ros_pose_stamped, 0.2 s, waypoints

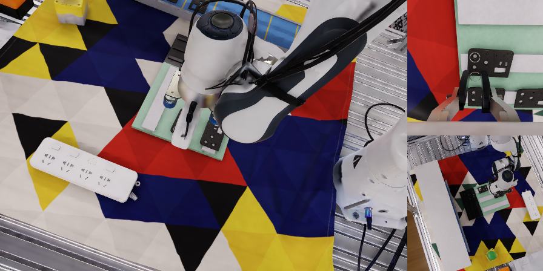R 429 27 47, 1 2 -100, 1 -100 -2, 15. Camera 399 423 743, -1 -49 -87, -94 -30 18
pose: {position: {x: 0.4292, y: 0.0270, z: 0.0473}, orientation: {x: -1.000, y: -0.004, z: -0.003, w: 0.011}}
gripper: {position: 0.0154}

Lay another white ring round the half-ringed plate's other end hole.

pose: {position: {x: 0.4344, y: 0.0287, z: 0.0363}, orientation: {x: -1.000, y: -0.002, z: -0.001, w: 0.000}}
gripper: {position: 0.0102}
